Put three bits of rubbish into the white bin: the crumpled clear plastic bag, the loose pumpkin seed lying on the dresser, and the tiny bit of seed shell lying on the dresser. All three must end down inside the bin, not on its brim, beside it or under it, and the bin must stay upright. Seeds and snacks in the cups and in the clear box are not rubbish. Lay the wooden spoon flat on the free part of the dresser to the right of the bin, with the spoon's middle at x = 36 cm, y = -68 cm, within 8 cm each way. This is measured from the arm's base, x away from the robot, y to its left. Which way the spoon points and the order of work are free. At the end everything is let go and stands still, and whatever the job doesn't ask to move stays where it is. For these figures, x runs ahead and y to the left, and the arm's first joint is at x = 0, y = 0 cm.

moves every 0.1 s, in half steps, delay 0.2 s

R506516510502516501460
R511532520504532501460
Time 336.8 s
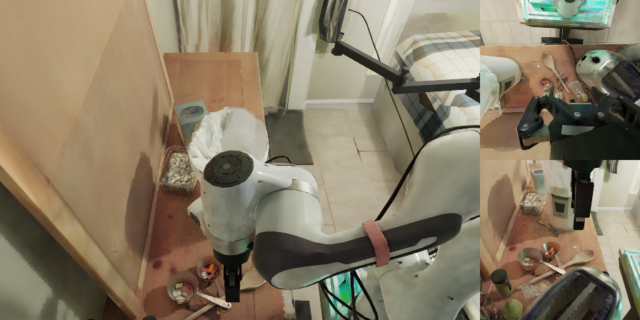C548 R498677327501600500501500400088e617596323

R515544529505546504460
R515550535507552506460
R514548539510554509463
R513546541512554510473
R510544544512556510482
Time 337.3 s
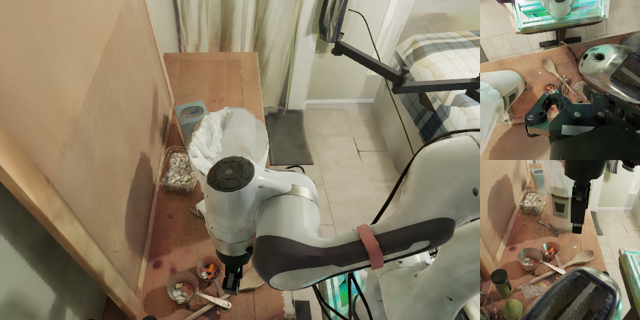C548 R500684331503600501477501403046e617596321

R509544550512556510492
R507546556510556509500
R506546558510556509500
R506548560508556509500
R504550559509556507500
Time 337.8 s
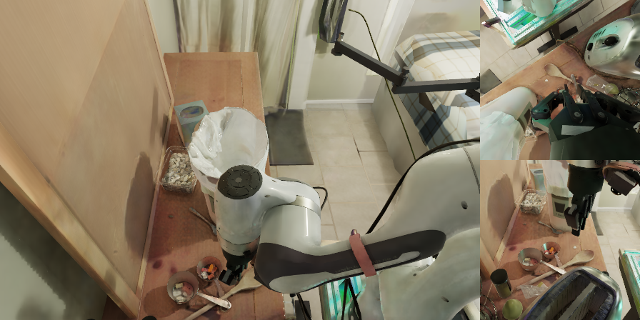C548 R502693338500600503446503416028e617596317

R501552561507556506500
R500556560507556504500
R500558560507556504500
R500558560507556504500
R500560560507556504500
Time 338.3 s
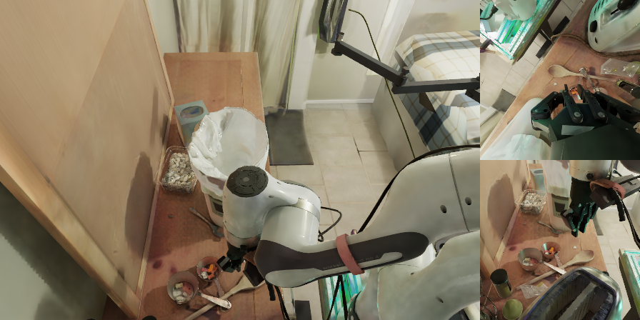C548 R503702347499600505420502440028e613595314

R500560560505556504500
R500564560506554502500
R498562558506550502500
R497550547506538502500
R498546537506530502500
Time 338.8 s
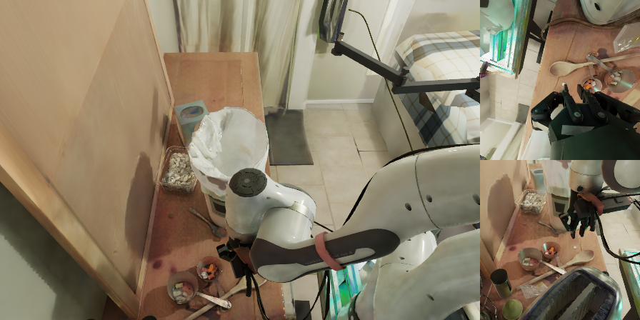C548 R503713356499600506405501470028e604593314

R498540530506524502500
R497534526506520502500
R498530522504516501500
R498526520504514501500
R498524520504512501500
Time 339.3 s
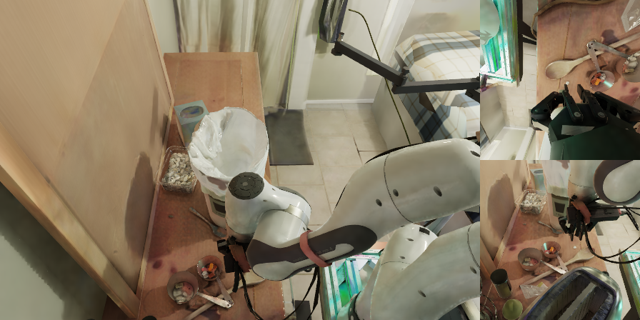C548 R503720360499600506401500485028e597591317

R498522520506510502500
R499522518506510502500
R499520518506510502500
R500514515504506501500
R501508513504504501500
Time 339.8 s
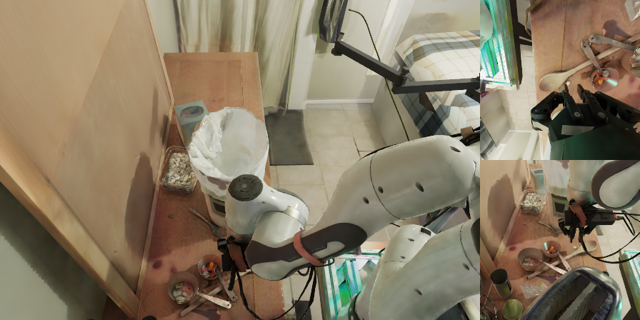C548 R503724362499600507400500491028e593591318

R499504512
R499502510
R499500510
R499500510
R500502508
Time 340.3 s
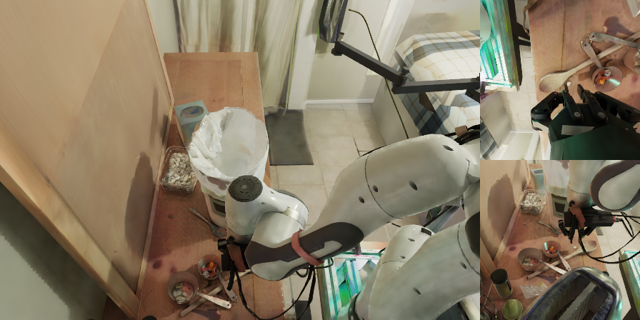C548 R503724363499600507400500492028e592590319

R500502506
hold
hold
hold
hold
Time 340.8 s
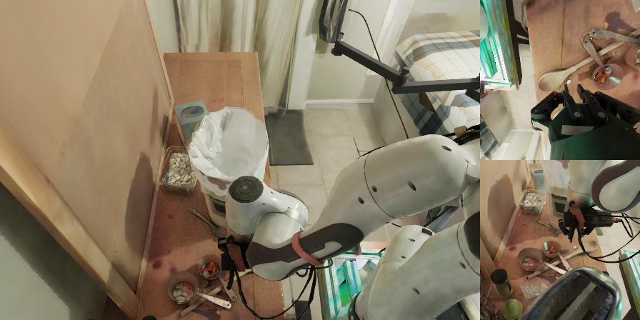C548 R503725364499600508400500493028e591590319

R500502500502486501500
R500504500506470502500
R502506499506458502500
R503508497506450502500
R503506497505448504500
R503504497507446504500
